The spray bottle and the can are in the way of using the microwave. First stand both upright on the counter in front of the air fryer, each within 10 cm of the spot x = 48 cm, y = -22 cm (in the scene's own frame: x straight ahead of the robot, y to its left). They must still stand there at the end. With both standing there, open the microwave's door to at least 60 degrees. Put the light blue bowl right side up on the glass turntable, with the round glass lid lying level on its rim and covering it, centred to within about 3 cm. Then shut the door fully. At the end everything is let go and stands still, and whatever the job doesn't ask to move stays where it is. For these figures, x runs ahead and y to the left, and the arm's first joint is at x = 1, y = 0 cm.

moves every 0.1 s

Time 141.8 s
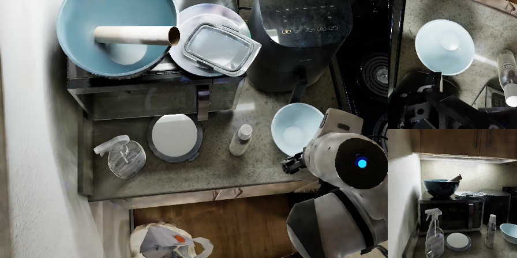C573 R568704297512596527410522463088e592615168

R489508506499503502482
R477515513498507504482
R468521519498509506485
R460524524497510507495
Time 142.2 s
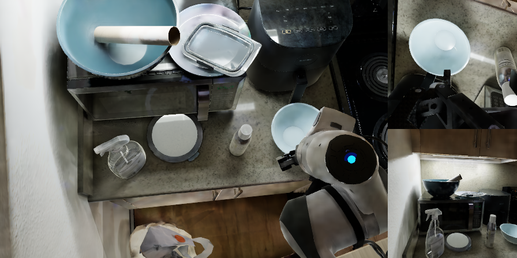C573 R564708299510596526407519467070e591614172

R458525527496511507500
R458523528496511507500
R458523529496512508500
R458523529497512508500
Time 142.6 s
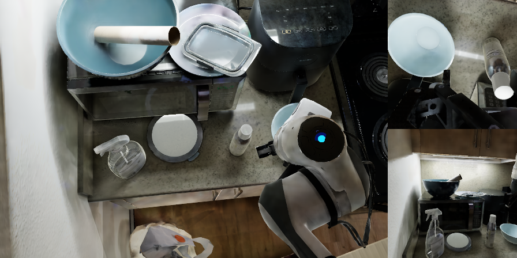C573 R553715305507597522404512476071e587612185

R460522527497511508500
R469516521498509506500
R473513519498508505500
R476510517498507505500
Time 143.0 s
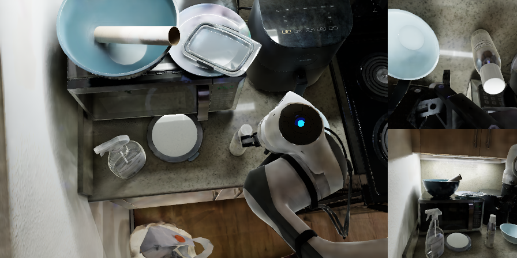C573 R546721311503598519401506484071e583612195

R477508515498506504500
R479507514498506504500
R481506512499505504500
R483505511499504504500
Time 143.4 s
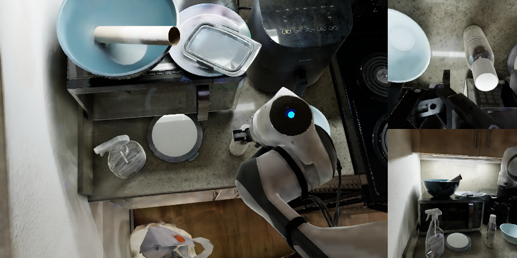C573 R541724314501598518401504488071e581613201

R485504509499504503500
R485503509499504503500
R485503508500504503500
R486503508500504503500
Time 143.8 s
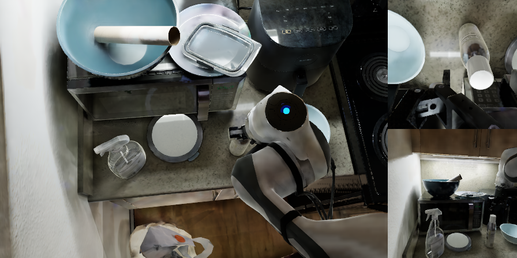C573 R539725315500599517400502491071e581613204

R489502506500503502500
R491500505
R492499504
R493498504
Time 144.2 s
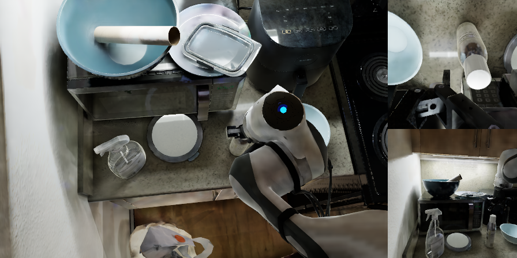C573 R538726316500599517400502492071e580613205

R494498504
R494498503
R495499503
R496500502
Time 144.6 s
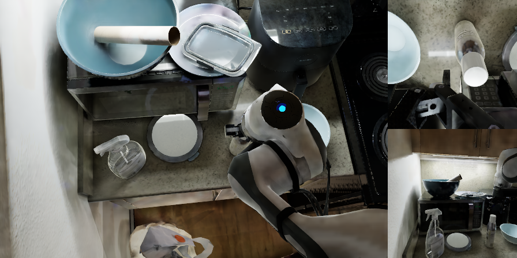C573 R537725316500599517400501493071e580613205

R498500501
hold
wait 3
R501508501
R501515503
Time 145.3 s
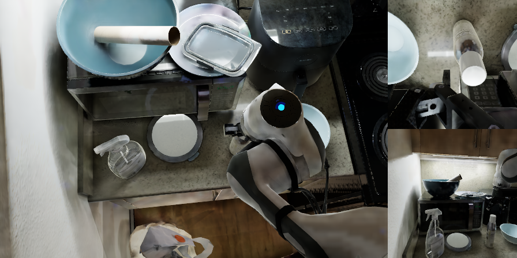C573 R536726317499599517400500493071e580614206

R501520505
R501518504
R502517504
R503514504
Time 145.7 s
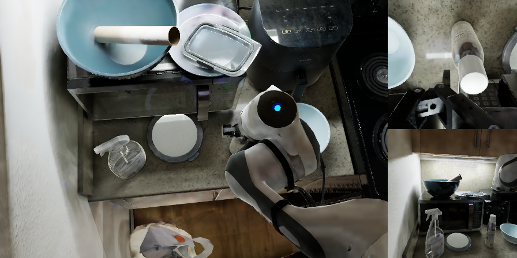C573 R535731318499599516400500493071e579615210

R504511504
R504511504
R505510505
R505510505
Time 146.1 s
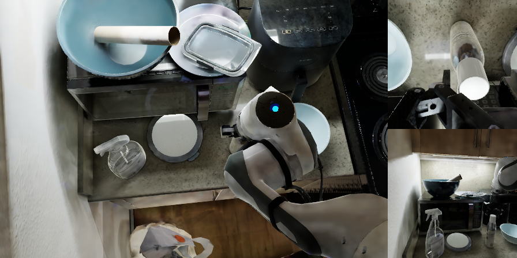C573 R535734318498599516400499493071e578615212

R506510505
R506507504501500499460
R507504504501499499460
R507502504501499499460
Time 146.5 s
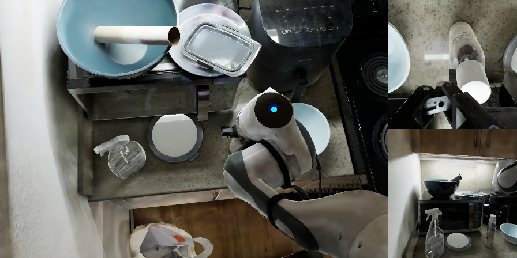C573 R535736319498599516400499494054e578616213

R507500504501499499460
R507500503501499499460
R506500503501499499460
R506500503501499499465
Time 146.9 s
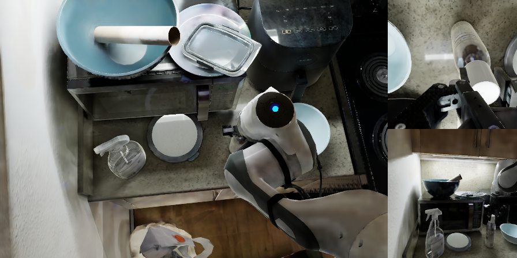C573 R535736319498599516400499494035e578616214

R505500502501499499465
R503500501501499499465
R502500500
hold
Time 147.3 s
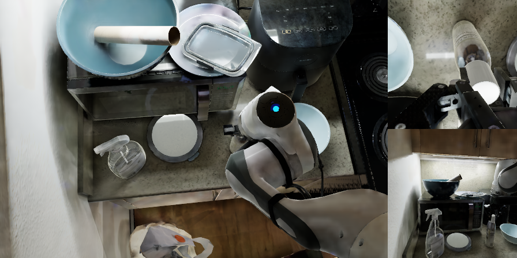C573 R536736320499599517400500493035e578616214

hold
hold
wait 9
R504480499
R507459500
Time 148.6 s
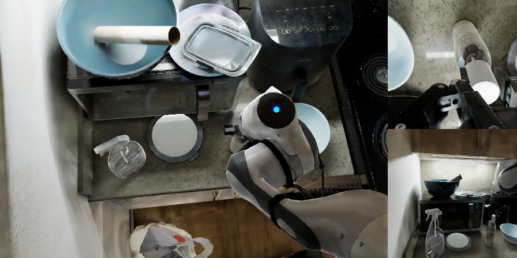C573 R537736320499599517400500493035e578615212

R517438501500502500490
R525422502499504500490
R534421503499506501490
R540427503499507501490
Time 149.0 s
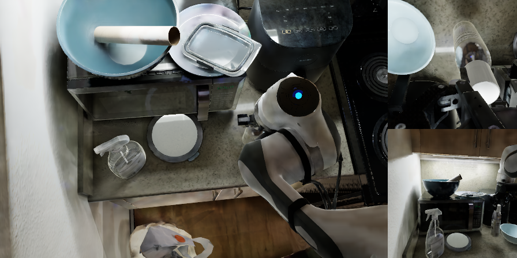C573 R546718321501598519400502497035e582613204

R542446503498507502490
R541463503498507502490
R538476504497507502490
R538485505497507502490
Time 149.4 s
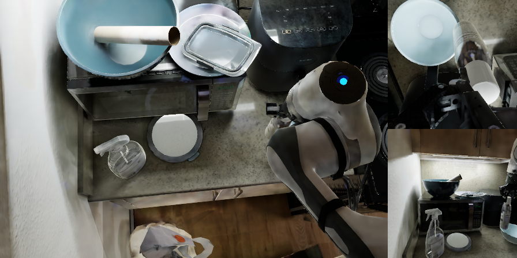C573 R559708322503598519400502504035e585612198

R538489506497507503490
R540490506498507503490
R530490505498505503490
R530490504498505502490
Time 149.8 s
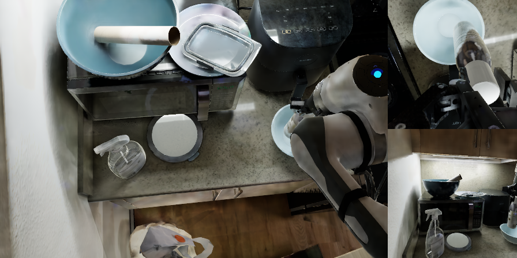C573 R574708324504598518401502513035e586612197

R530489505498506502490
R535489506498507502490
R529489505499505502490
R532489507499505502490
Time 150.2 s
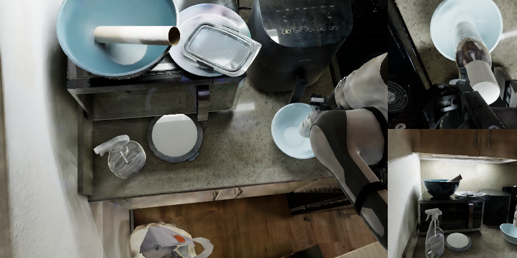C573 R585707325505598518402502519035e587612198

R534490508499505502490
R538490509499506502490
R530490509499505502490
R531493511499505502490
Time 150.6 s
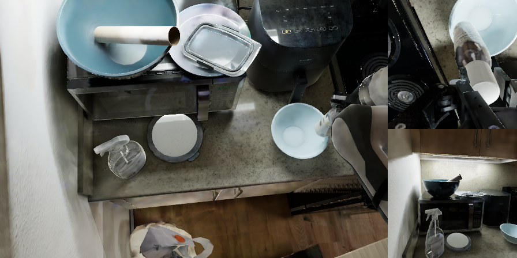C573 R598707325506598518403501525035e589612198

R532496512498506502490
R530498513498505502490
R529502514498505502490
R524503514499504502490
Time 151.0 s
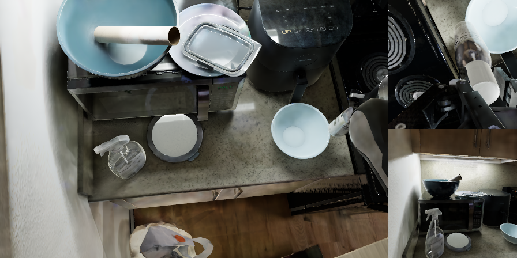C573 R608708325507598516405502531035e590612199

R519503515499504502490
R512501515500503502490
R509501516
R507500515
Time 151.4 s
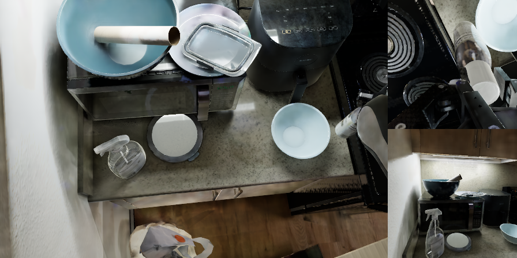C573 R614710325508599515406502534035e590613202

R506500515501501502490
R506500515
R505499515
R504499514501501502490
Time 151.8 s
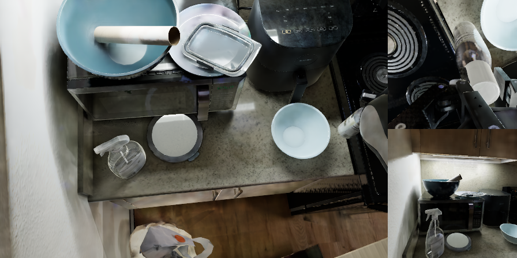C573 R617712326508599515406502535035e591613203

R504499514
R502498514
R500497514
R499496513
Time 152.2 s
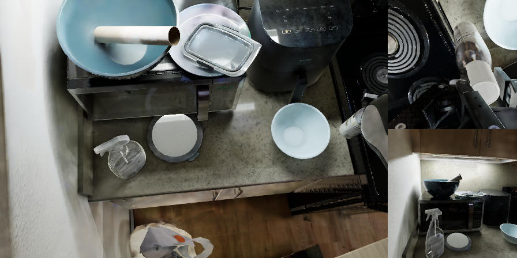C573 R618713326508599515406502535035e591613204

R498495513
R498494513
R498495511
R499497508
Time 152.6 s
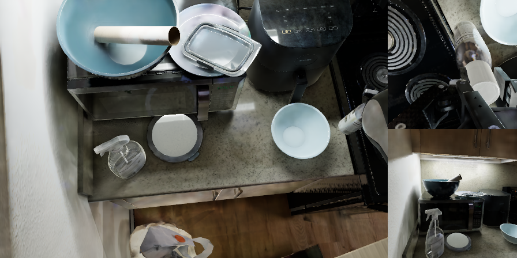C573 R618711329507598517406500535035e591613205

R499500503
hold
R499500498
R499499497
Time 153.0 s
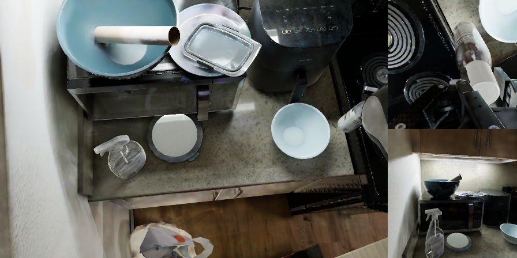C573 R618712330507598517406500535035e591614207

R499499497
R499499497
R499499497
R499499498
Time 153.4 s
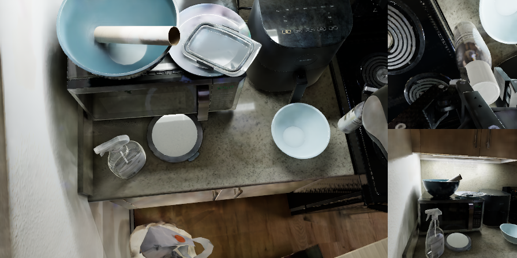C573 R618712330506599516406500535035e591614207

R499499498
R499499498
R499499499
R499512499
R499526499
R499538499
R500548501
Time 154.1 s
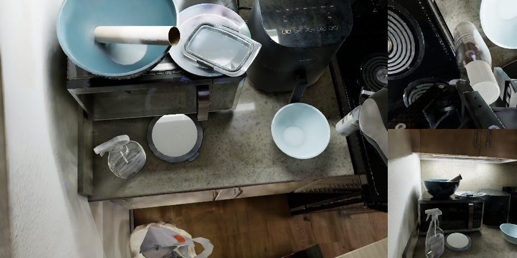C573 R617717328506599515406500535035e591614208

R501549503
R501546504
R502538504
R502532504
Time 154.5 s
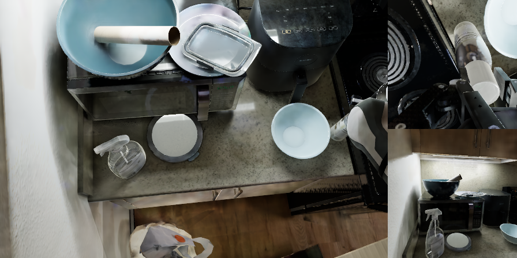C573 R617729328506599514406501535035e591615213

R502527503
R502525503
R502518502
R502513502
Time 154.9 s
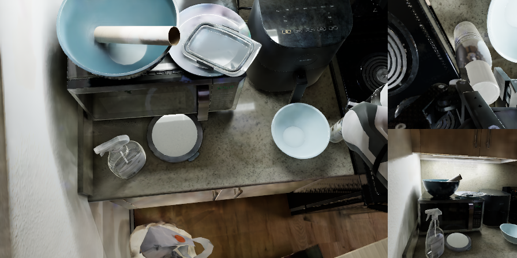C573 R617734329506599514406501535035e591616216

R502508502
R502505502
R501505502502500500531
R501505502502500500531
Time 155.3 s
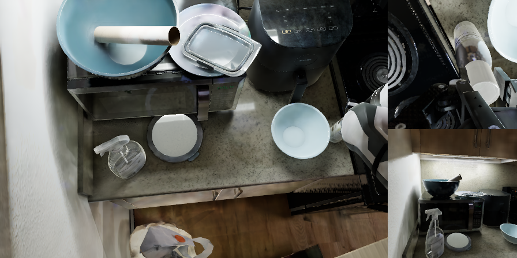C573 R617735329506599515406500535038e591616217

R501505501502500500531
R501506500501500500524
R499482495500500500515
R497457491499500500506
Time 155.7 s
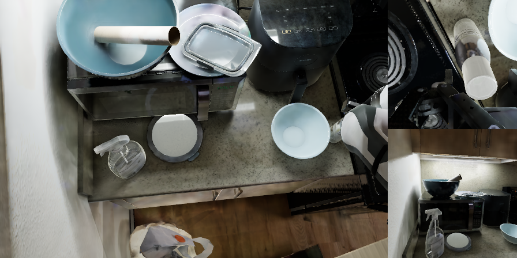C573 R617734329506598516406500535066e591616216

R497457492
R497464491
R498478491
R499490492
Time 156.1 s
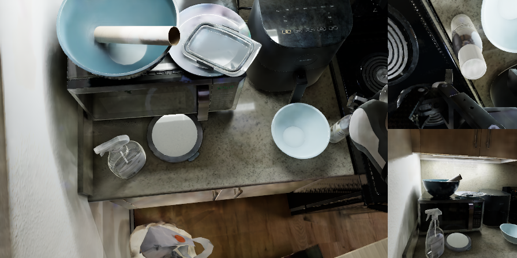C573 R617725329505598518407498535066e591615211

R500496493497500499500
R500497493497500499500
R500496495
R500495497
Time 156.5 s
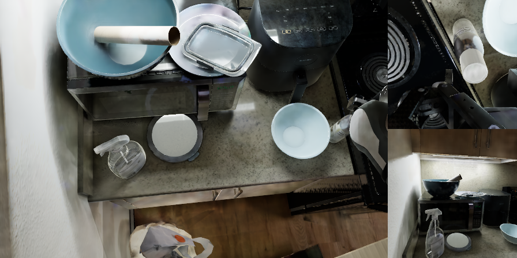C573 R617725327505599516406499535066e591614210

R500495499
R499497500
hold
hold
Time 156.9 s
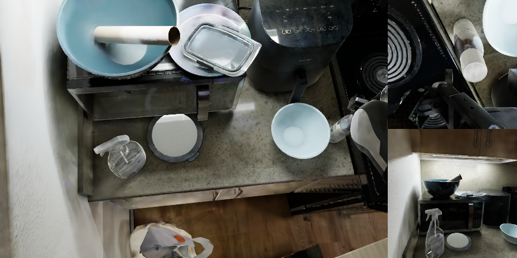C573 R617724327506599516406500535066e591614209

hold
hold
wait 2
R486499498500502500500
R472496496499504500500
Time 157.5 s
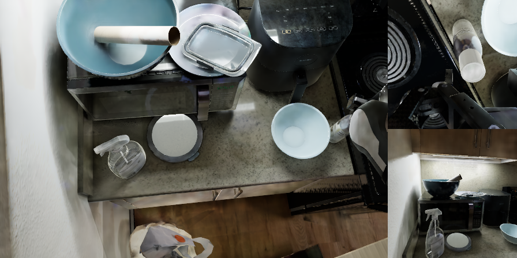C573 R615724327506599515407500537066e590614209

R458494494499506501500
R461493494499505501500
R460492492500505501500
R461492490500505501500
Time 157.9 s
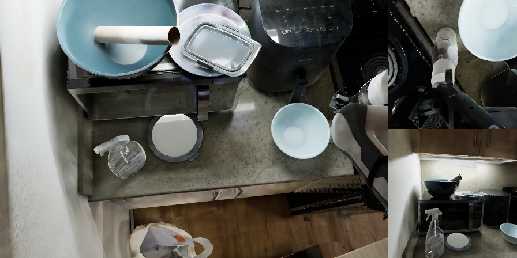C573 R604723327506599514409500541066e589614208

R457492488499506501500
R464494489499505501500
R462494489500505501500
R461494489500505501500
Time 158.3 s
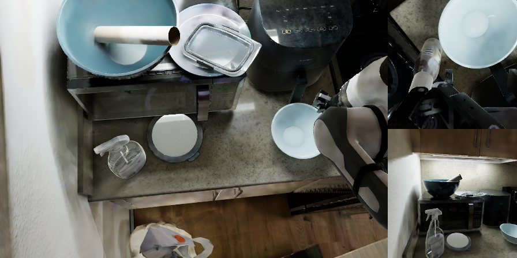C573 R591720326506599513412499547066e587613206

R457494488499506501500
R464495488499504501500
R463494489499505501500
R462493490499505501500
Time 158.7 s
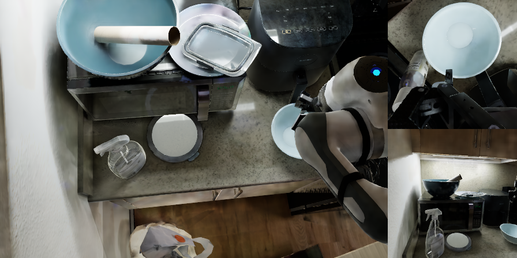C573 R579719324506599511414499551066e586613204

R457492490499506501500
R464493493500505500500
R463492494500505500500
R461492494499505501500
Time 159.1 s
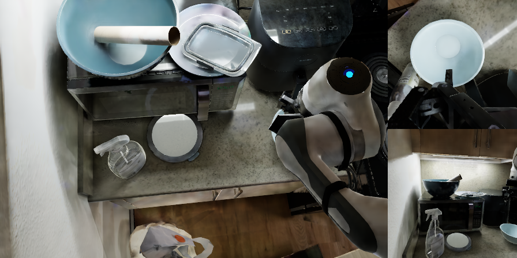C573 R567717322506599511417499556066e584613203

R457491493499506501500
R464493495499505501500
R462493495499505501500
R460494495498505501500
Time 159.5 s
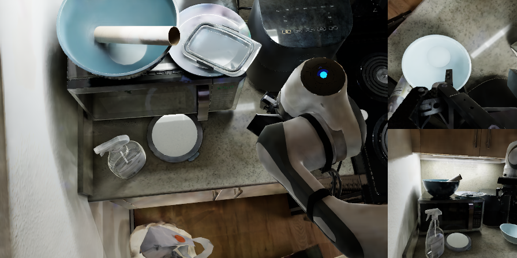C573 R556714320506599510420499560066e583613203

R455494495498506502500
R461496498498505502500
R459497499498505502500
R457498499498506502500
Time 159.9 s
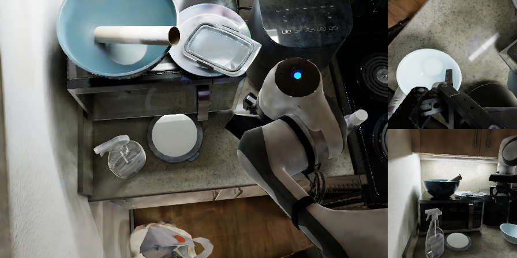C573 R544711318506599510424498565066e581613203

R451498498497506502500
R458499499497505502500
R456499499497505502500
R455499499497505502500
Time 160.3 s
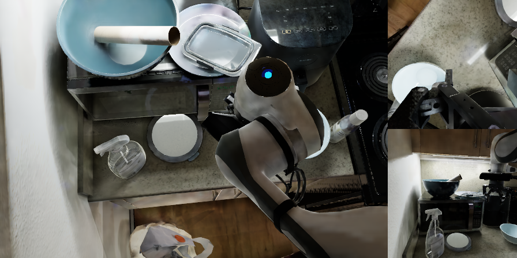C573 R533709316506599508427499569066e579614206

R450498499497506503500
R457499499497505502500
R456499499497505502500
R454499499497505502500
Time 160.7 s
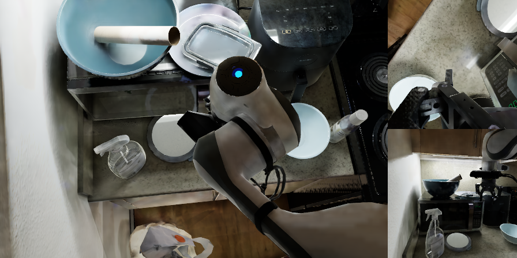C573 R521708315505600507431498573066e576615209

R450498499497506503500
R457499500497505502500
R456499499497505502500
R454499499497505502500
